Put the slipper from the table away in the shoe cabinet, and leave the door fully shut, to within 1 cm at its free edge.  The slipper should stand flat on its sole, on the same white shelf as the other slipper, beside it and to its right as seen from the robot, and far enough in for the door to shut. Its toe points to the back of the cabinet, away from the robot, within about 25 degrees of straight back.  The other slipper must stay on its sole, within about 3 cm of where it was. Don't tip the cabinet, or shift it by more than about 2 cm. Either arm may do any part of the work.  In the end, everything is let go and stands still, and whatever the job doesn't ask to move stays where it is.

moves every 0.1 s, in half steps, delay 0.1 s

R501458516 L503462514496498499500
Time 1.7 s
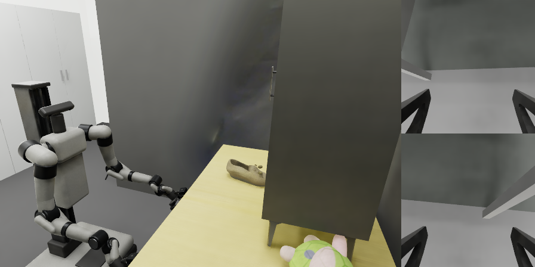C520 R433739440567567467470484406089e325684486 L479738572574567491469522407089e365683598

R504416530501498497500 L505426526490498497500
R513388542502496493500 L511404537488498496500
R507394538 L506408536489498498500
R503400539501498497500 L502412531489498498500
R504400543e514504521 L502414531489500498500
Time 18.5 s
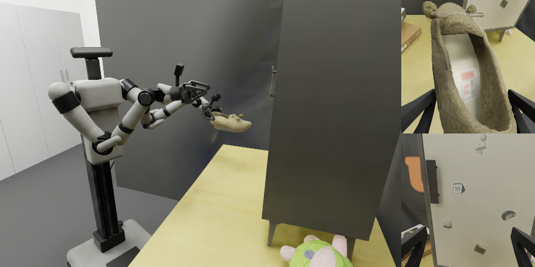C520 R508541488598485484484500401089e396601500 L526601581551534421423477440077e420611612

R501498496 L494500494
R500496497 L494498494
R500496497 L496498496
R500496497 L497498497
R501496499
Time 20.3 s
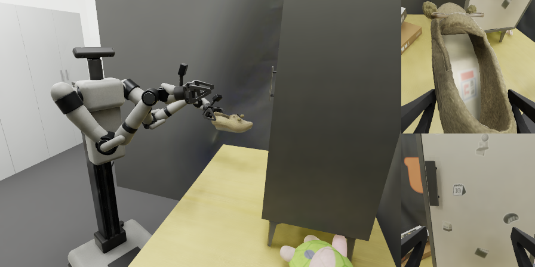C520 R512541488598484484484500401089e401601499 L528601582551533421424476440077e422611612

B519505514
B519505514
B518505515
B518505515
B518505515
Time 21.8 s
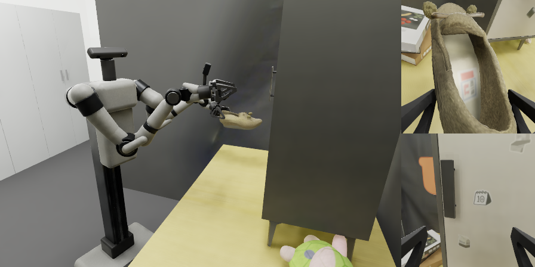C520 R535541497599484495495500400089e423601494 L541601592560533427431476432077e432611609

B518504514
B518505514
B518505515
B518505515
B518505515
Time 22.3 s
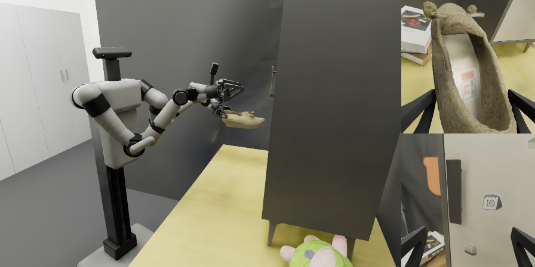C520 R542541500599484499499500400089e431601493 L544601595563533430433476429077e435611608

B518505514
B518505514
B514504510
B509502505
hold
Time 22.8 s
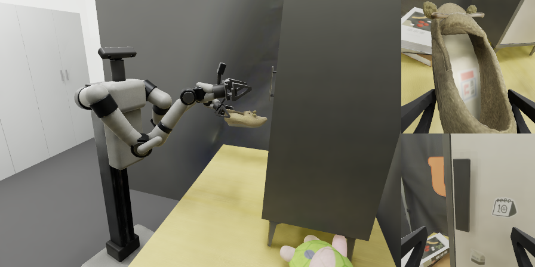C520 R549541503599484502503500400089e438601493 L548601598565533432436476427077e438611608

hold
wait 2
R526488506500502500487
R554476512500504500487
R545472506500506500493
R542464505501506497487
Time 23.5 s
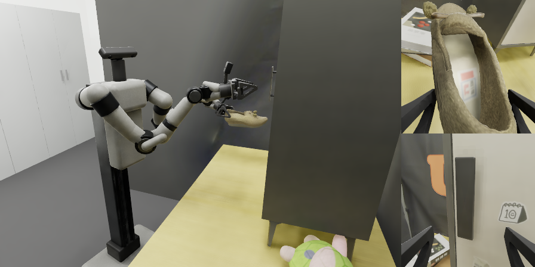C520 R555541504599486502502500400075e442597494 L548601598565533432436476427077e439611607

R555468506501508497486
R544478504500506500493
R533478502502506499500
R539480497502508499500
R549484498500508500500
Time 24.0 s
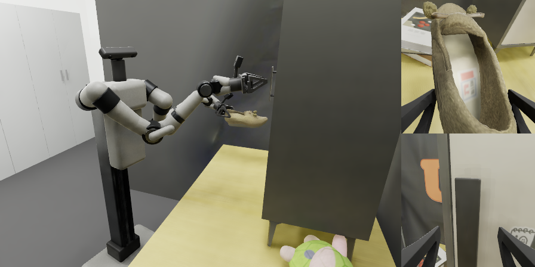C520 R567535506599485496497500400061e449587498 L548601598565533432436476427077e439611607

R544484497501508497500
R524484496501506497460
R506490498500502500460
R499492496500502500460
R498496494502502499471
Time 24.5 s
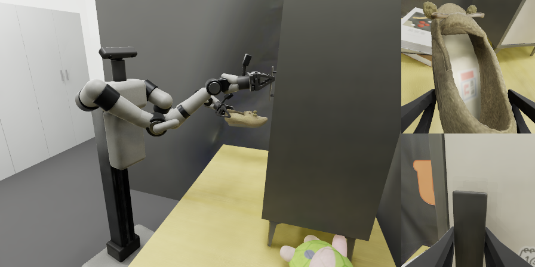C520 R574533506599485493493500400030e453580500 L548601598565533432436476427077e439611607

R498496494502502499471
R498496494500502500471
R476496500500492500490
R453498505500484500490
R432494507501476497490
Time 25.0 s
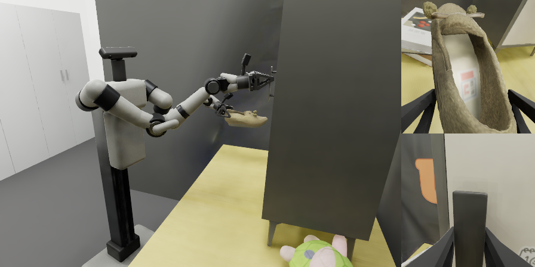C520 R572533507599486496496500400030e452582499 L548601598565533432436476427077e438611607

R428498508501474497490e465550456
R425498507501474497490e464546454
R426500504500472500490
R422498499499472498490
R423498496499472498490
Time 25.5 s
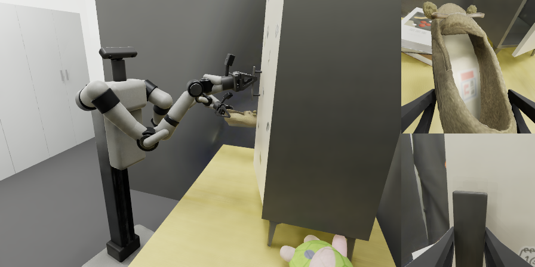C520 R554533509597486518518500402030e444594490 L548601599566533432436476427077e438611608

R427500491500472500490
R426500487502472499490
R425498485502472499490
R426498480501474497490
R427498477500474500490
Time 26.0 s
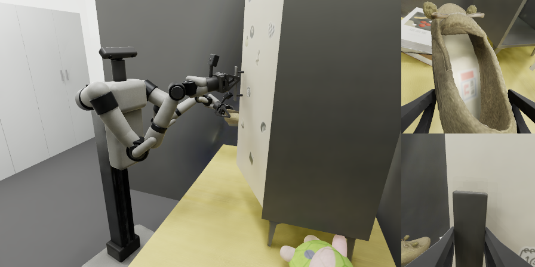C520 R538533507591486539539500408030e437601483 L548601599566533432436476427077e438611608

R429498473500474500490
R430498468501474497490
R431498465501474497490
R434498463502474499490e465504456
R437498460500474500490e466500453
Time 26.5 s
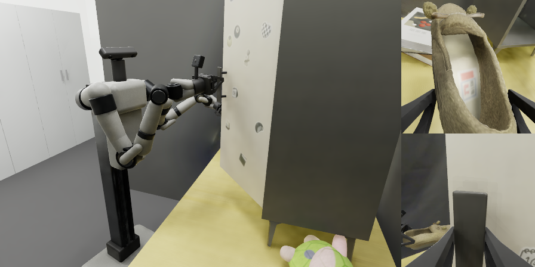C520 R520533501579486560561500421030e429605475 L548601599566533432436476427077e438611608

R441502455498476501490
R442500457497476499490
R444498453499476498490
R445498448500476500490
R450496447498476501490e463480448
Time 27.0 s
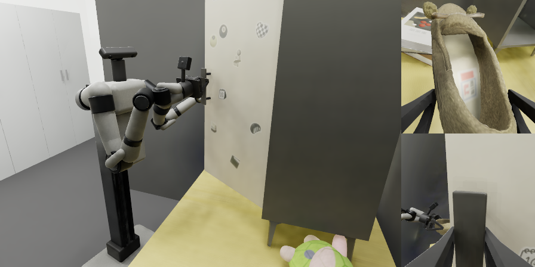C520 R503533489560484578579501439030e421604465 L548601599566533432436476427077e438611608

R453498445498476501490e459474443
R459498446497476499490
R468498452497480499490
R476498461500486500490
R482498466500488500490
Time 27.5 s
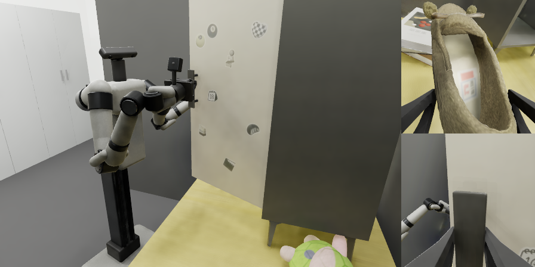C520 R492533478544484588590500456030e414600455 L548601599566533432436476427077e438611608

R486498468500490500490
R489498473500492500490
R493498478e479480476
R494498480500496500490e476480475
R495498482
